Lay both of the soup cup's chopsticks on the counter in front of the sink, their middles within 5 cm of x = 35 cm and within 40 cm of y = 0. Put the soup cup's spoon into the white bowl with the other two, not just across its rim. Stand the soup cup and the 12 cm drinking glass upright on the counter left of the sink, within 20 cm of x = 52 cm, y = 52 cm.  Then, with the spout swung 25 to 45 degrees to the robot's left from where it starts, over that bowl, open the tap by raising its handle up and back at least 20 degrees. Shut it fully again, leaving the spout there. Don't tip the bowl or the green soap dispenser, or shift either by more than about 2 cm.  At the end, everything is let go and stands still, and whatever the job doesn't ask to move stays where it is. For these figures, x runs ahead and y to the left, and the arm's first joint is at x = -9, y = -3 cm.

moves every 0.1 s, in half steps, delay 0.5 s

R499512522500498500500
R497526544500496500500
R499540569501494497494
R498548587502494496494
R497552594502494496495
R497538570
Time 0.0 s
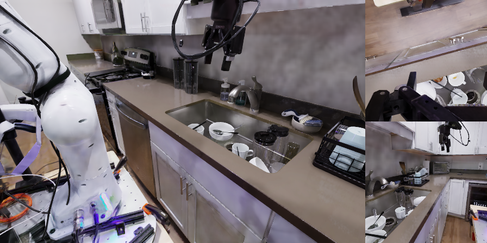C527 R521527377486599499462495592088e417464344

R498536568503498498500
R498538572503498498500
R497542582505496497500
R497536570
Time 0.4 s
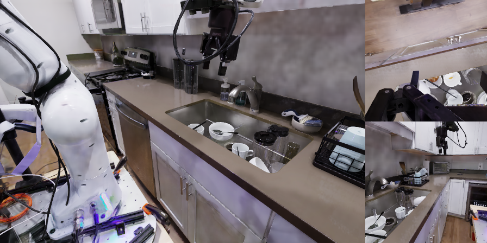C527 R521532385486599498458496591081e418463345

R498538572503496498492
R498540577502496496492
R498546587502496496493
R498538572
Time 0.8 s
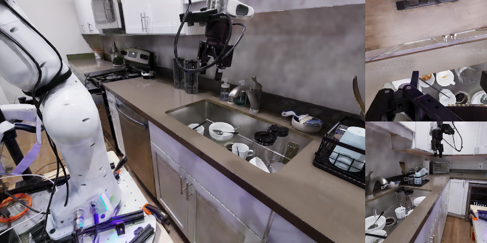C527 R520537394487599498456496590081e420463347

R496540573503498498500
R498540577503498498500
R497544585503496498500
R497536570
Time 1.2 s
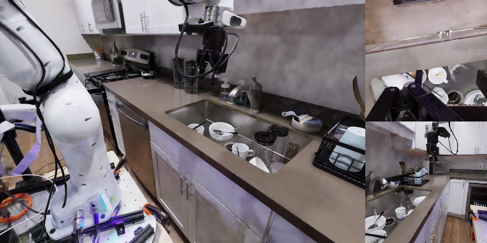C527 R520544406489599498452497588073e423462350

R497538575503498498492
R500540578503498498492
R500542587503496498494
R499534574
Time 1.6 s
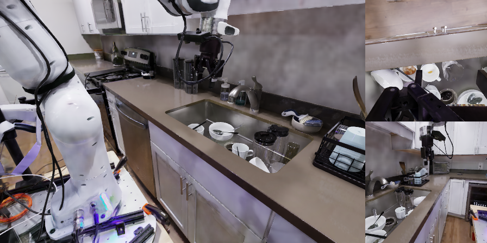C527 R519550416490599497449497586073e427462353

R501534577504496500500
R503534583
R504538592504496500500
R504530578
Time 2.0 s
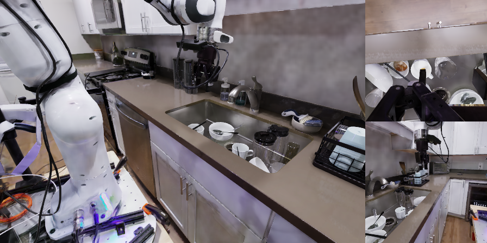C527 R519557426491600497447498584065e431462357

R504532582502496499492
R507534586503496498492
R505538594503496498493
R506532577
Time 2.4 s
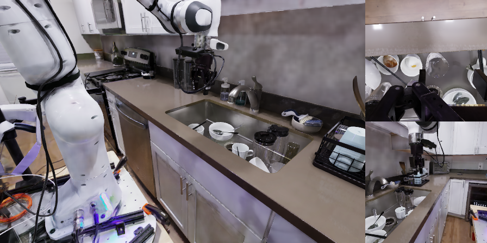C527 R518563436492600498444498583065e435463362

R505534579502498499500
R507536583501496497500
R508540592
R508534577501496497500
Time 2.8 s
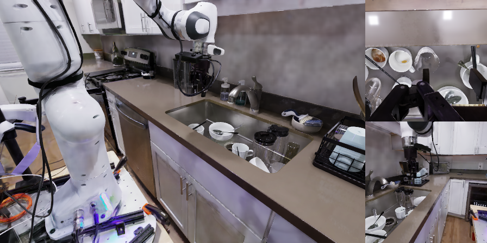C527 R517569447493600498441497581057e440464367

R510540576500496496492
R513544577500496496492
R513548584500494496494
R511540571500496496500
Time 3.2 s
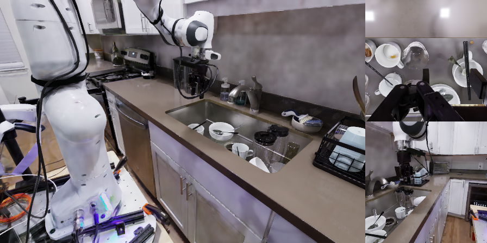C527 R516575457493600499439497579057e445466373

R511546574500496496496
R511552574501496494500
R511558581501494494500
R509548567500496496500
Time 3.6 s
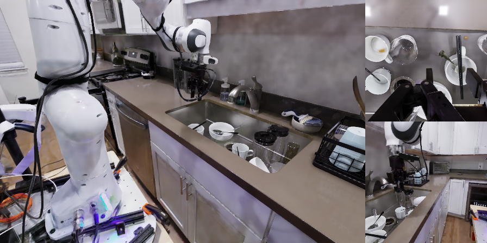C527 R515581467494600499436497577049e450470380

R510554565500496496500
R513560565501494494495
R510568569501494494500
R510556557501496494500
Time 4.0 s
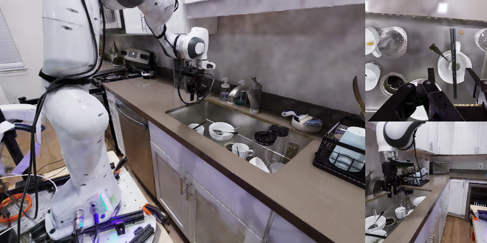C527 R515589476495600499434497575045e455474387

R509562556500496496500
R510560550501496494500
R511558547501496494500
R510554543501496494500
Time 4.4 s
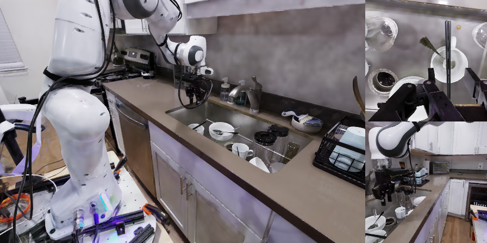C527 R515597484496600499431498572042e459480394

R511542536
R512534530500498496494
R513526528500498496494
R512522523501498494495
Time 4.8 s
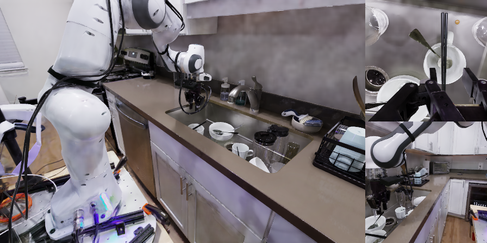C527 R514607491497600500429498570040e462485400

R511520521
R510518520
R509518518
R512516519
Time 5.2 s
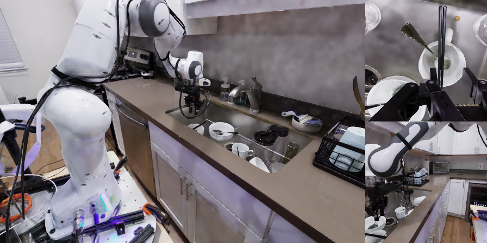C527 R514614494497600500427498569036e465490403

R511514517500498496500
R511508514
R510504512
R510500512
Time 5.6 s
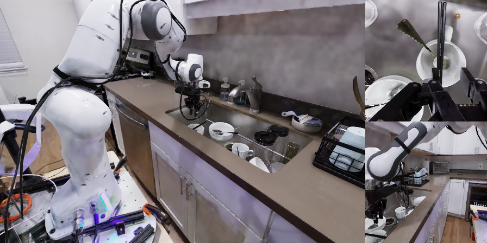C527 R514617496498600500427498568034e466492405

R511500510
R511500510
R510500508
R506502506
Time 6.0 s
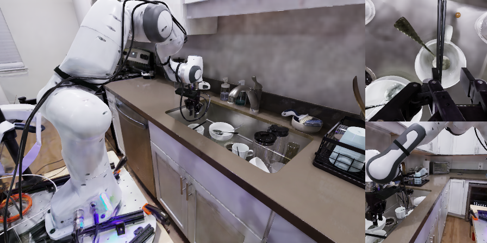C527 R514620496498600500426498568034e466494406

R504502502
hold
hold
hold
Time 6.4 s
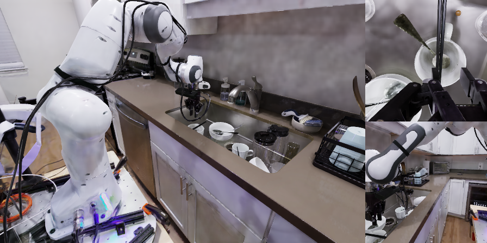C527 R515619497499600500426499567034e466494407

hold
hold
hold
R501518502
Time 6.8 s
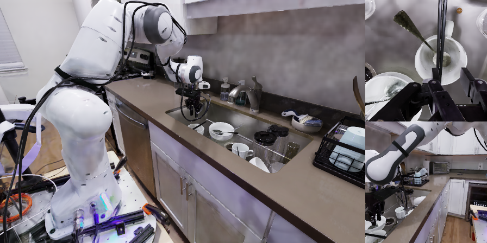C527 R516620498500600500426500567034e466495407

R504536502
R506566506500502500500
R509584506
R508578509
R508572509
R507560512
R506548510
R506540510
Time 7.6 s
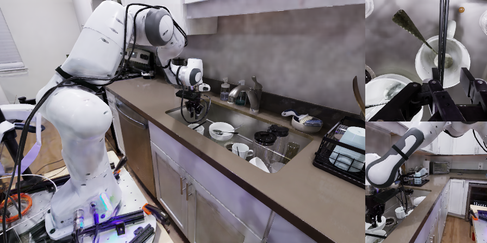C527 R516625498500600500426500568034e467497409

R504526507
R504522507
R503518505
R504518502
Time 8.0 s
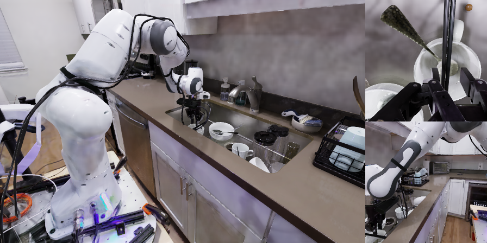C527 R517636498499600500427500568034e469504412

R504520502
R502522503
R502522503
R502516503
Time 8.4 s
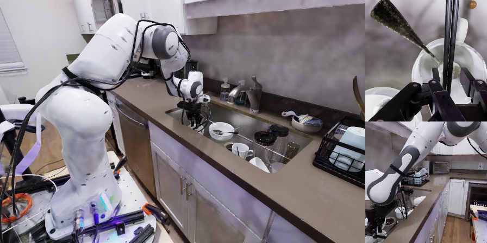C527 R517640499500600500427500568034e470507414

R502510503
R501504502
hold
hold
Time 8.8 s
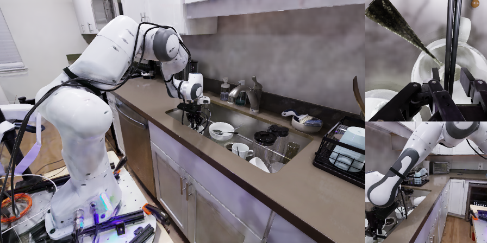C527 R517643499500600500427500568034e471509414

hold
hold
hold
R500502500500502500466
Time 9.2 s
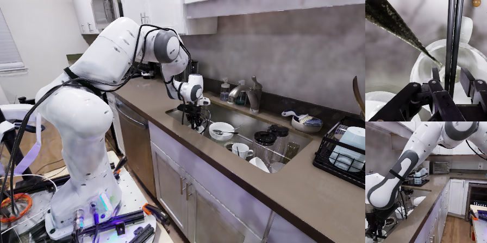C527 R517645499500600500427500568034e471510415

R500500500500502500466
R500500500500502500468
R500498500500500500479
R500498500500500500488
R500498500500500500488
R500474500500500500488
R500448500
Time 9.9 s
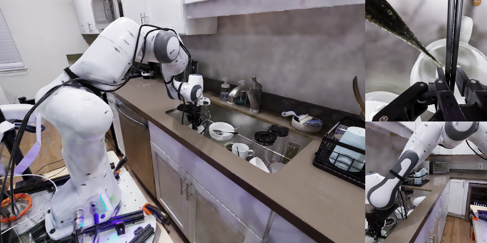C527 R517645499500600500427500568017e471510415

R499408498
R496374493
R487364482497488502490
R478368476496474505490
R467382466496458505490
R462396462494450506490
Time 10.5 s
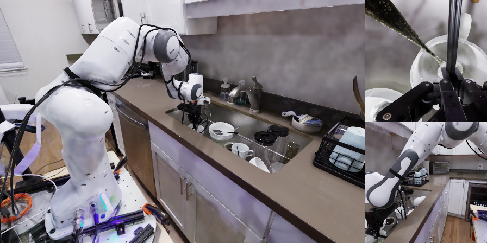C527 R518643500501600501427500569011e471509414

R460410452494444506490
R459420446494442506490
R452432435496442505490
R446442425496442505490
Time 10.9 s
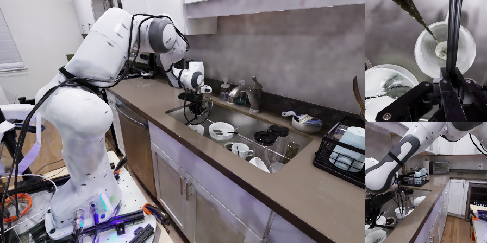C527 R520625503503600502423501564011e468501411

R436454413496440505490
R428464404495440503490
R423474400497440502490
R422480398498440501490
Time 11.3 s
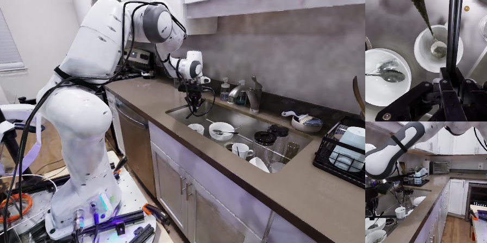C527 R517613501502600501410501543011e465493406

R422482398500440500490
R423484397500440500490
R425482396502440499490
R426482398502440499490
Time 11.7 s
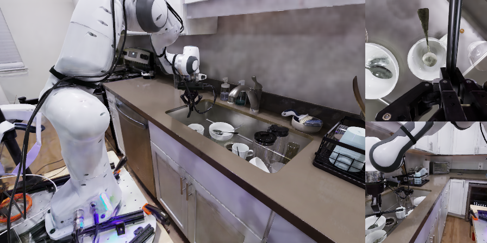C527 R510608493500600500401500516011e463485399

R427486399502440499490
R432490406501442502490
R446492425501458502490
R457504439503470501490
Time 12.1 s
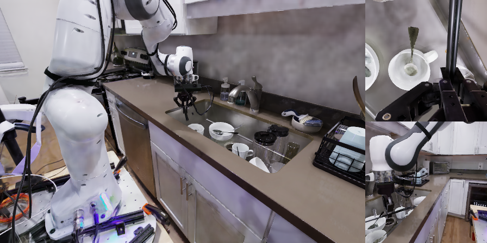C527 R500607483500600499401499488012e458478392

R466512450503478501490
R470520455503484501490
R475514464501488502490
R482512471503490501490
